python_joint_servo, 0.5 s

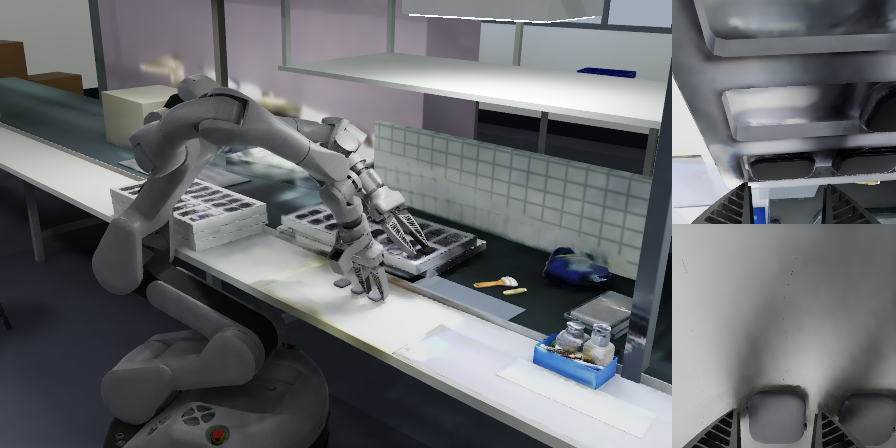R joints 76 -30 -140 -107 -77 30 -11, 507 -15 21, 16 39 -91, -92 39 0, 46. L joints -17 58 64 -131 61 -41 -65, 592 62 125, 72 -24 -66, 39 92 9, 44. Camera 974 -1606 810, -32 88 -34, 94 34 0
right.servo_j([1.322, -0.525, -2.436, -1.865, -1.342, 0.530, -0.200])
right.gripper.move(0.046)
left.servo_j([-0.289, 1.007, 1.109, -2.279, 1.059, -0.712, -1.132])
left.gripper.move(0.044)

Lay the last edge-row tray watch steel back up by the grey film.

right.servo_j([1.372, -0.544, -2.435, -1.878, -1.336, 0.558, -0.230])
right.gripper.move(0.047)
left.servo_j([-0.319, 1.036, 1.158, -2.299, 1.064, -0.681, -1.111])
